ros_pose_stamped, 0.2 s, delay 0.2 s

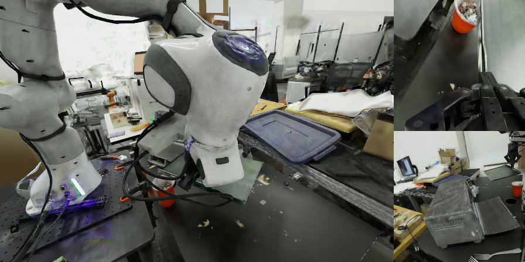R 311 -334 188, -2 48 -88, 85 46 24, 3. Camera 176 -647 485, 42 80 -42, 86 -50 -8
pose: {position: {x: 0.3114, y: -0.3344, z: 0.1876}, orientation: {x: -0.473, y: -0.845, z: -0.212, w: 0.129}}
gripper: {position: 0.0027}

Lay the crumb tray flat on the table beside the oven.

pose: {position: {x: 0.3321, y: -0.4419, z: 0.0722}, orientation: {x: -0.447, y: -0.849, z: -0.258, w: 0.109}}
gripper: {position: 0.0003}
